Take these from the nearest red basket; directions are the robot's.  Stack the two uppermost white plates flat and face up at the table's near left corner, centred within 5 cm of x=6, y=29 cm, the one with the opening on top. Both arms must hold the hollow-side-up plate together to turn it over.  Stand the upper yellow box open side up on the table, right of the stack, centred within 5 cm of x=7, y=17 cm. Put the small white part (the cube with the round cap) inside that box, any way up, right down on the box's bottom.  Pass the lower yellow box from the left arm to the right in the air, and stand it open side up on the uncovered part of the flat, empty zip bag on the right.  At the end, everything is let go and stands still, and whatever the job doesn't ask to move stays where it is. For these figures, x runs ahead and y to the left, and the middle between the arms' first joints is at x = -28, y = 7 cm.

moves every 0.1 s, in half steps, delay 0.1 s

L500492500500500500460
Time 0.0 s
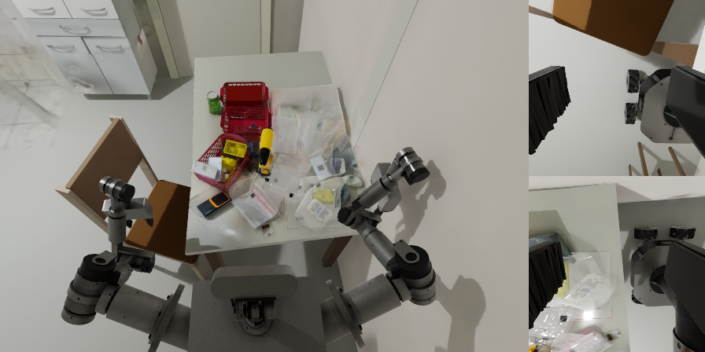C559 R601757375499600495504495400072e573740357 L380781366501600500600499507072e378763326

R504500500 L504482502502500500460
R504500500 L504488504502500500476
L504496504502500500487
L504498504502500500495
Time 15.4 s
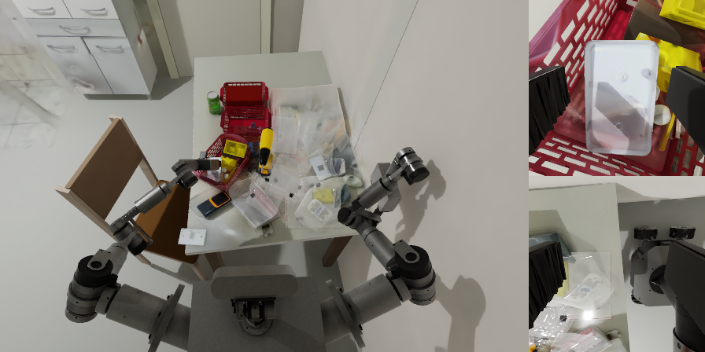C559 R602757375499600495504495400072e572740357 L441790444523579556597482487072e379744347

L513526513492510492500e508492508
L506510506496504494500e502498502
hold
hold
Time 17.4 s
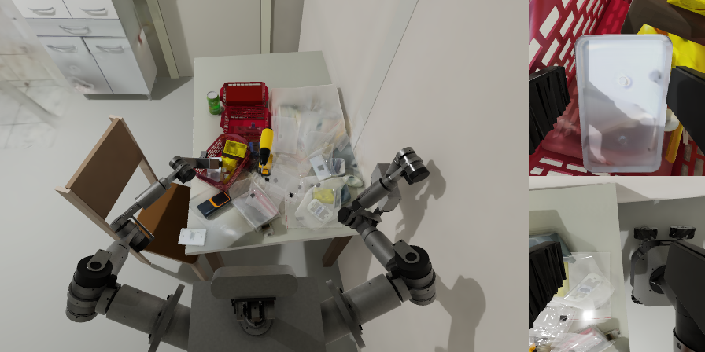C559 R602757375499600495504495400072e572740357 L442795447529581551596476482072e380743348

L504502500
L504504500
L504504502
L502504502
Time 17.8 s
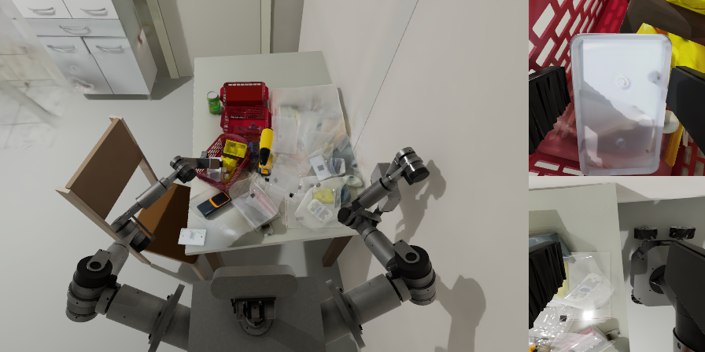C559 R602757375499600495504495400072e572740357 L442796447530581551596476483072e381743349

L502504502
L502502502
L504502500
hold
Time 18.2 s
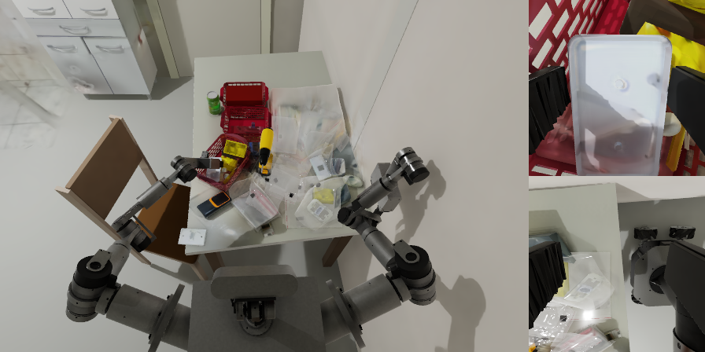C559 R602757375499600495504495400072e572740357 L443796448530581551595476483072e381743349

hold
hold
hold
hold
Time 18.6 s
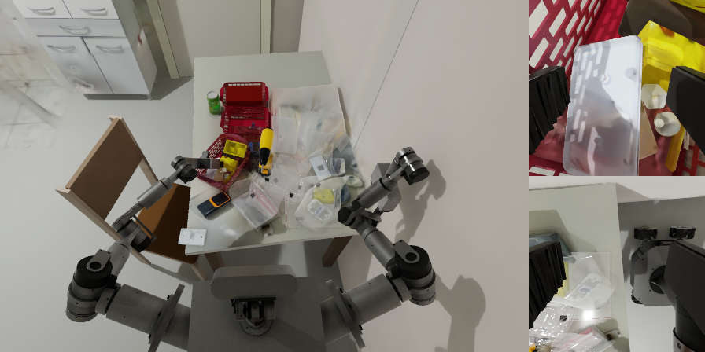C559 R602757375499600495504495400072e572740357 L443796448530581551595476482072e382743349

hold
hold
hold
hold
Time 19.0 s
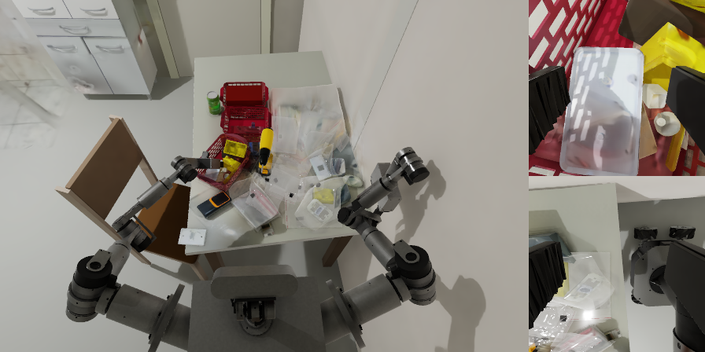C559 R602757375499600495504495400072e572740357 L443796448530581551595476482072e382743349

hold
L500492500500500500460
L500484500500500500460
L500488502502500500480
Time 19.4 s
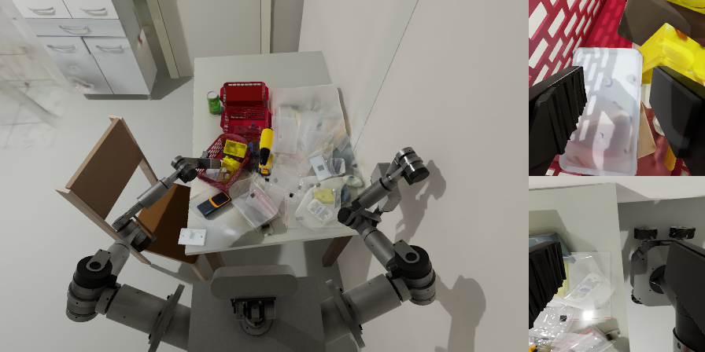C559 R602757375499600495504495400072e572740357 L443796447530581551595476482042e382742349

L500496502502500500491
hold
hold
hold
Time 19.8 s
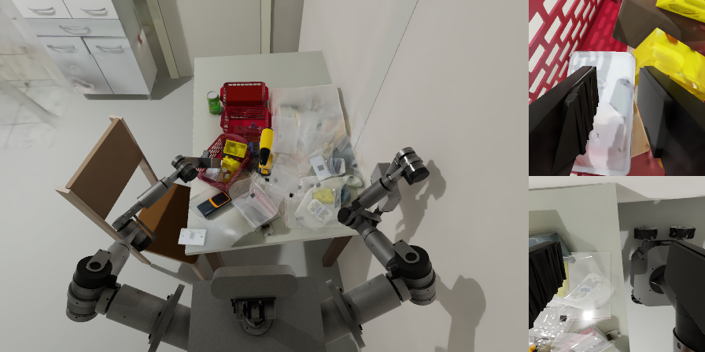C559 R602757375499600495504495400072e572740357 L444794447530580552595476482029e382742350

L504496500502504502500e502496504
L518486503508516510500e504486510
L538472508515530519500e507474518
L554462508523542525500e509464526
L562458507527552533500e511454529
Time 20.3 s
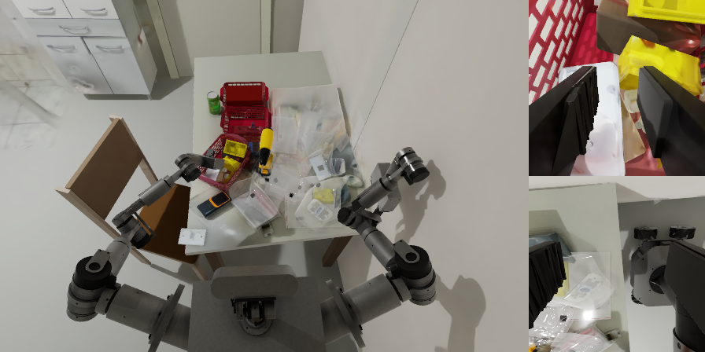C559 R602757375499600495504495400072e572740357 L451789448531578554591492460029e383737353

L562460505530558539500e513446533
L560462503532562543500e513442531
L550472500532562549500e515440531
L538482502532560551500e515438527
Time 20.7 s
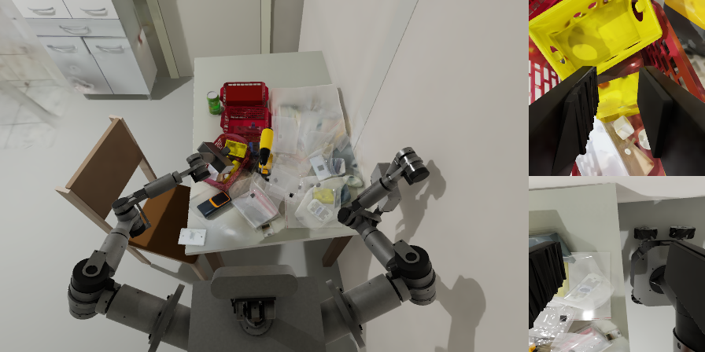C559 R602757375499600495504495400072e572740357 L464782449531576557558532425029e385725359

L522490503530558551500e511438525
L506496504526554549500e509440520
L494502506520548547500e509448516
L484504509518540543500e509454512
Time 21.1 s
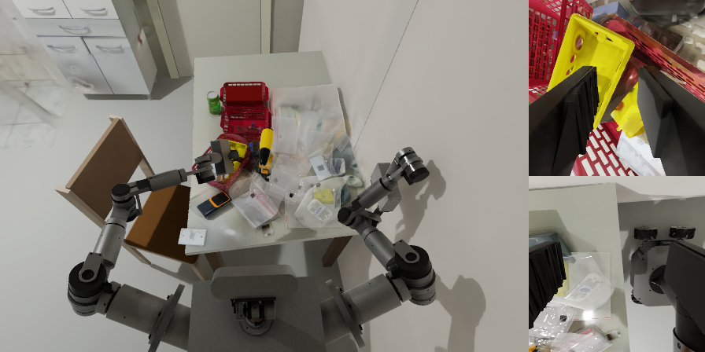C559 R602757375499600495504495400072e572740357 L467782449527576559506560420029e388713363

L481504511514532535500e506462508
L482504509511522527500e506472506
L488502505505512514500e502484504
L494500504502504506500e500494502
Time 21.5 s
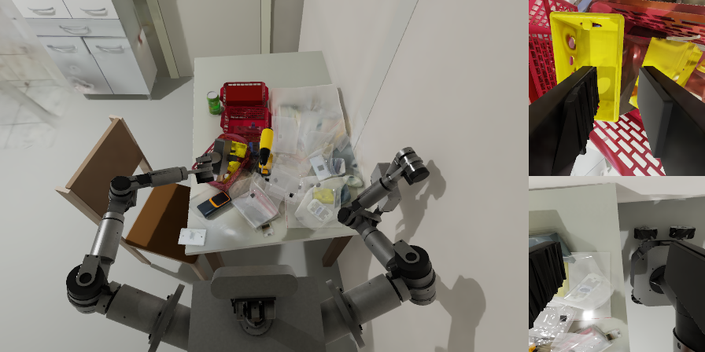C559 R602757375499600495504495400072e572740357 L463782451523576561479565427029e389707365

hold
hold
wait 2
L504512510e510510498
L511536531504500500500e536530496
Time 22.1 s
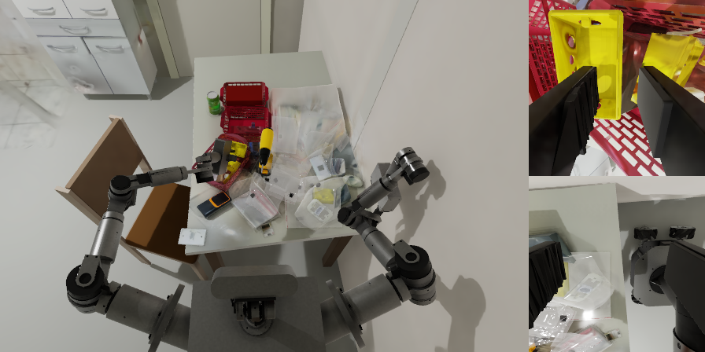C559 R602757375499600495504495400072e572740357 L463782452523576561479565427029e390707365

L512552541508500502500e552544490
L507544528506500504500e544536490
L504520510e520516495
L502506500
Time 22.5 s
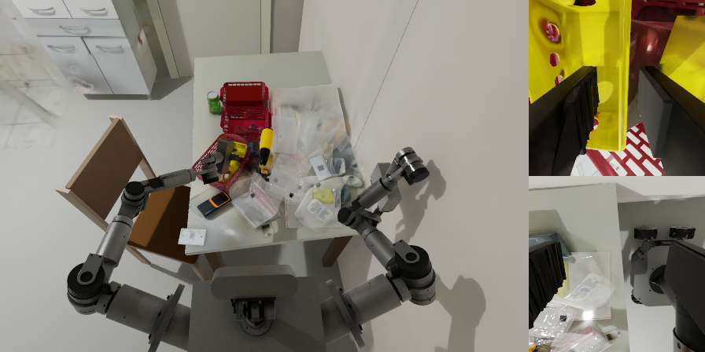C559 R602757375499600495504495400072e572740357 L464790459521573564478568430029e397713364

hold
hold
hold
hold
L500500500500500500472
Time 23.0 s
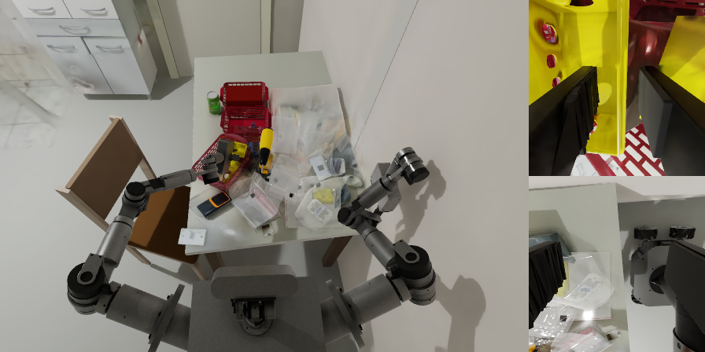C559 R602757375499600495504495400072e572740357 L464791459521574564478568430029e398714364

L500500500500500500472
hold
hold
hold
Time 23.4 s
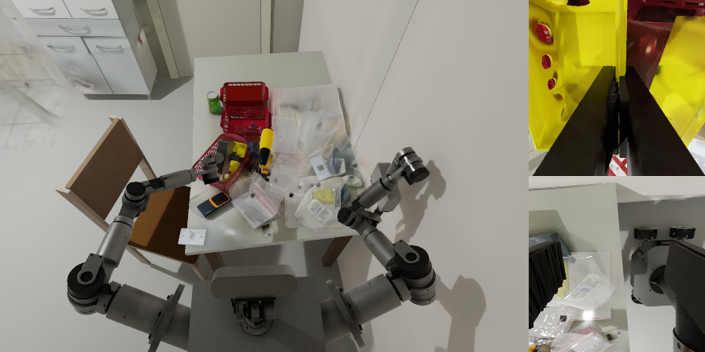C559 R602757375499600495504495400072e572740357 L464791459521574564478568430002e397712364

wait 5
L490450510e484470507
L471354517e451416518
L469332513e445408514
L488410507e472454505
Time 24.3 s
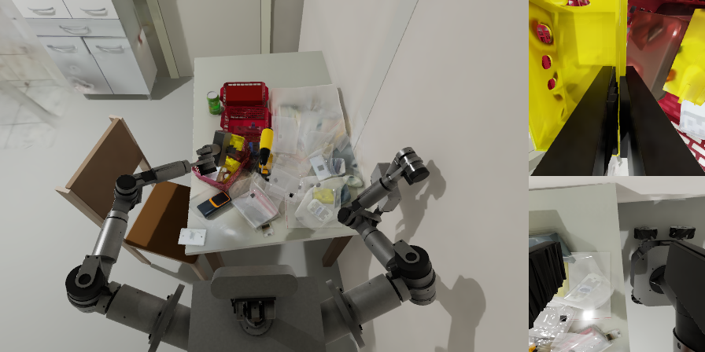C559 R602757375499600495504495400072e572740357 L460768461521573564479568430002e392705366

L500482502
hold
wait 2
L511510476494498498500e500502500
L536530418478494493500e498504500
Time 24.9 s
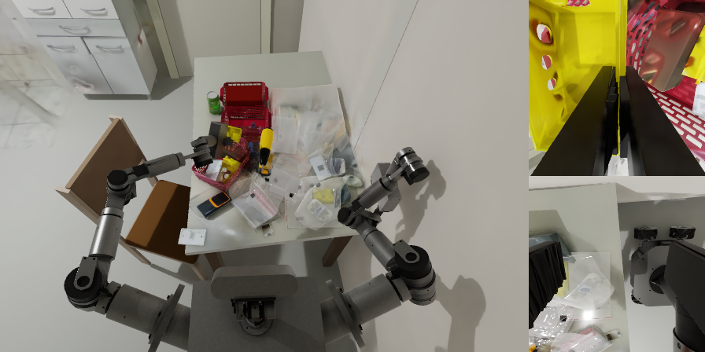C559 R602757375499600495504495400072e572740357 L460766460521574564479567429002e390700366

L557546350462492490500e498506500
L559544308456490492500e498510500
L547530302458490496500e500510498
L528514331468494501500e502508500
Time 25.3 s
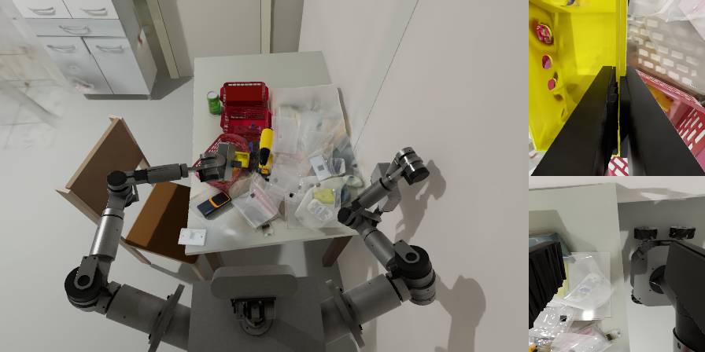C559 R602757375499600495504495400072e572740357 L470775426521588543488546412002e389701366

L511502394482498503500e500506500
L504500462494500502500e502504500
L502500494
hold
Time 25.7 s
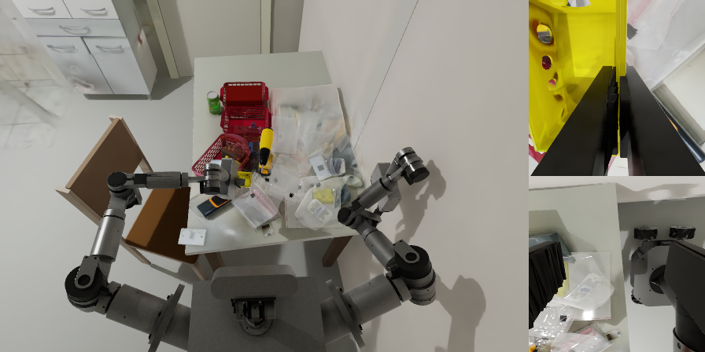C559 R602757375499600495504495400072e572740357 L473777407519593532490534407002e389703366

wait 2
L500528450488500503500e504516498
L493582336467500513500e512554493
L483604259455500518500e517582485
L481572307463502514500e515568485
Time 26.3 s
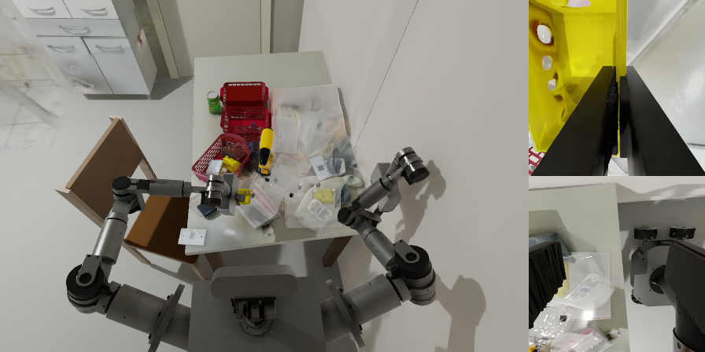C559 R602757375499600495504495400072e572740357 L472787384513598517489518402002e391709365

L492526420486502505500e506530492
L499504488
hold
hold
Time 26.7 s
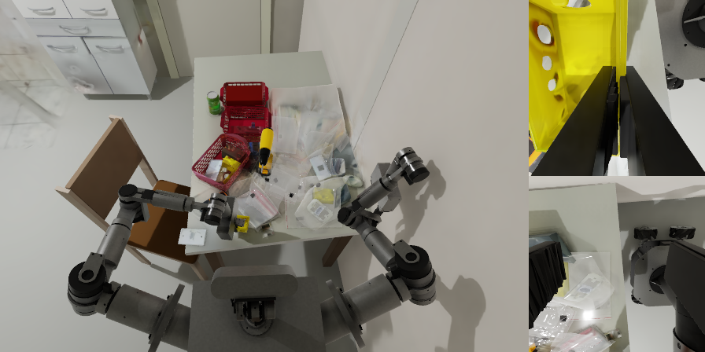C559 R602757375499600495504495400072e572740357 L470794366509599506487507401002e392717363

hold
L500524500e500512496
L498568496e499534488
L496574492e499540486
L496538494e498520492
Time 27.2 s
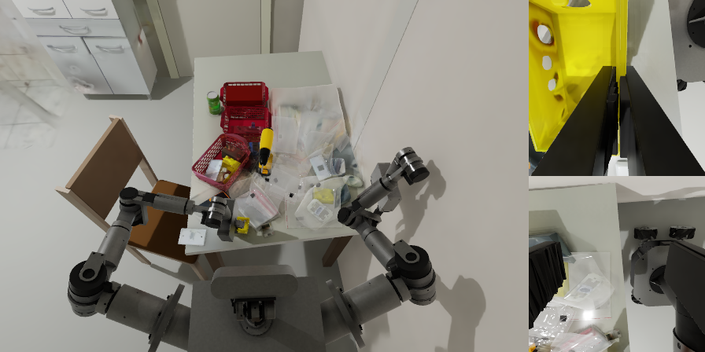C559 R602757375499600495504495400072e572740357 L469804366508599506488507401002e392720362

L498508498
hold
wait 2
L500500500500500500531
L500500500500500500531
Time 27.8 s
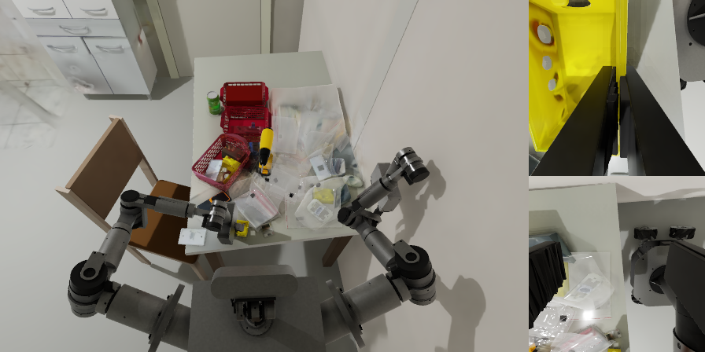C559 R602757375499600495504495400072e572740357 L469805365508599506488507401012e392722361

L500500500502500500510
hold
hold
hold
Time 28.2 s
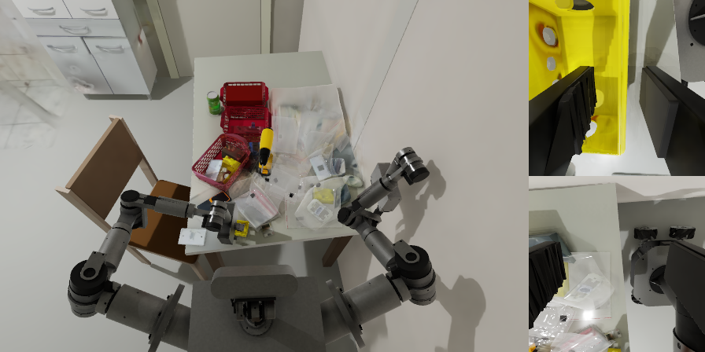C559 R602757375499600495504495400072e572740357 L469805366509599506488508401032e392722361

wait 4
L500492500500500500492
L500484500500500500492
L500490500
hold
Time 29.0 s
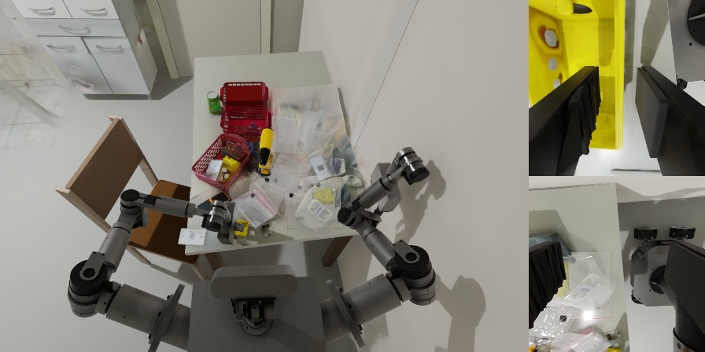C559 R602757375499600495504495400072e572740357 L470804365509599506487507401026e392722361

hold
hold
L498484496e496494502
L491458488e490482506
L491454488e490478508
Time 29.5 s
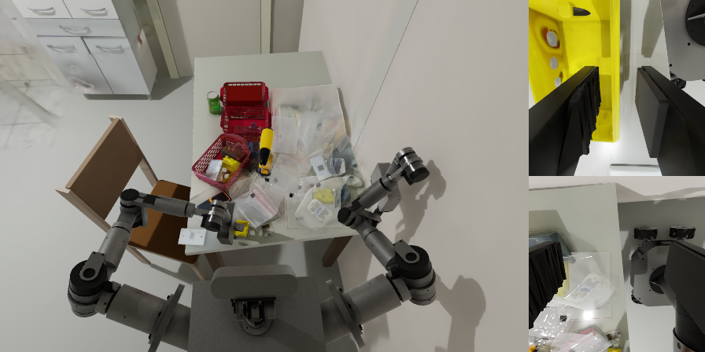C559 R602757375499600495504495400072e572740357 L469799363508599506487507401026e392721362

L496476496e496488504
L500496502
hold
hold
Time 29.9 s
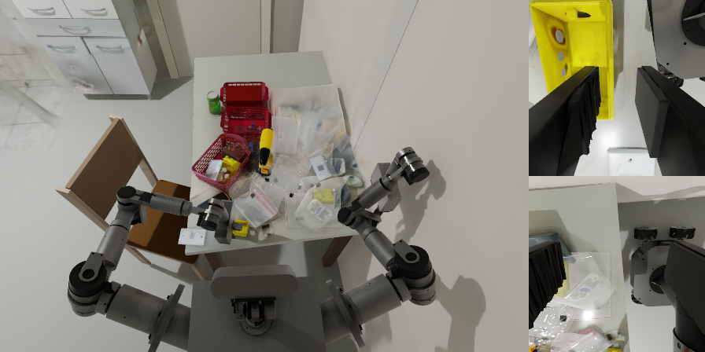C559 R602757375499600495504495400072e572740357 L468796363509599506487507401026e390718363

hold
L501492526502490498500e500494502
L506472598510462492500e496482506
L502444676521432485500e494468510
L486418718525416481500e491458512
L468404719525414477500e494458510
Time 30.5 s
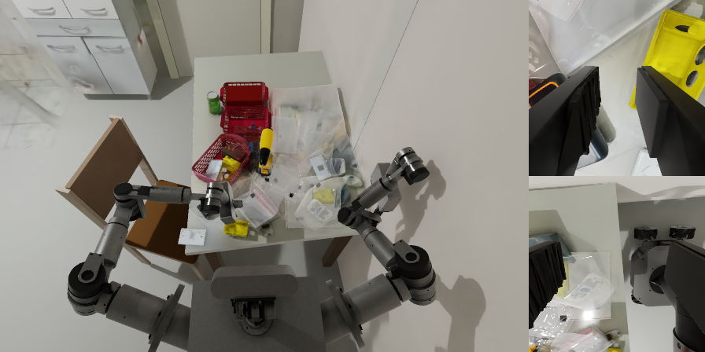C559 R602757375499600495504495400072e572740357 L467786396511597524534519408026e389713364

L460408680521428477500e492464508
L467438609513456485500e494476504
L486476541504484494500e498490502
L498496508
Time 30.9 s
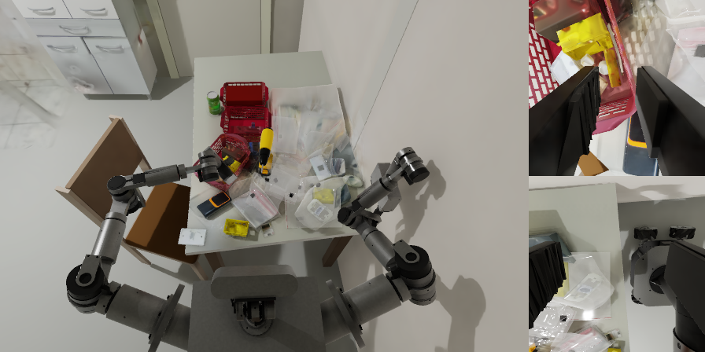C559 R602757375499600495504495400072e572740357 L461772423511592538567522429026e388707365

hold
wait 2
L489524530504488496500e500514498
L462576594511460486500e504546490
L426614627517446483500e507568484
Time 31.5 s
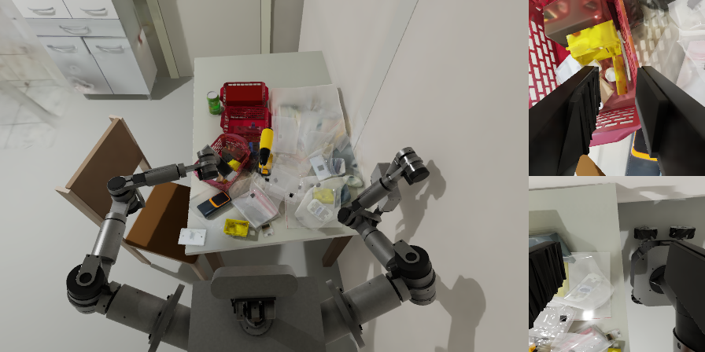C559 R602757375499600495504495400072e572740357 L458778434511589544578520440026e388710364

L428596591514460491500e503556484
L462544534504484498500e502524492
L494510504
hold
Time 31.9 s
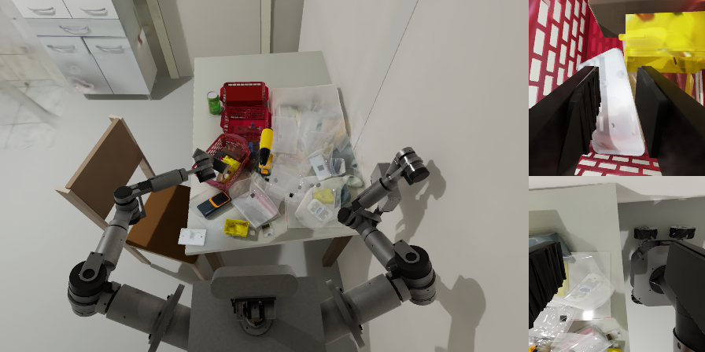C559 R602757375499600495504495400072e572740357 L448791445505586550588520457026e388718362

hold
hold
L492506494492494498540
L486512489486490493540
L488510491488492493521
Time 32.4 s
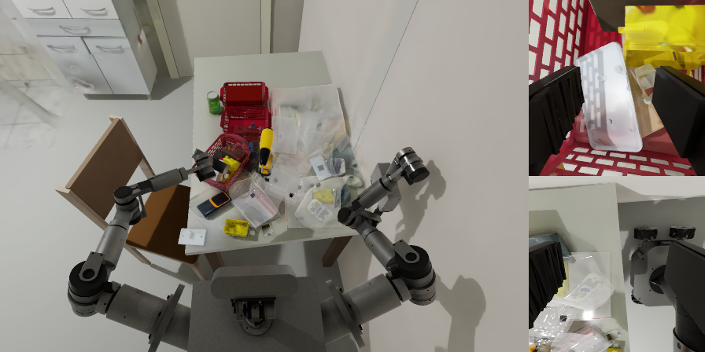C559 R602757375499600495504495400072e572740357 L447792444506589546590515459066e389718362

L490510492488494495507
L490510490488494495500
L490508490490494494500
L492506494490494496500
